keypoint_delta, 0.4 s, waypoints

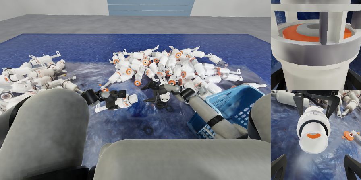R 55 475 417, -91 42 0, -16 -34 93, 76. L -112 556 413, 43 86 25, 12 22 -97, 71. Base. Camera 761, 0 72 69, 100 0 0

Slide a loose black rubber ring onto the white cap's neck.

R501500500500501496498498504 L524528487469503536484521457 B500500500
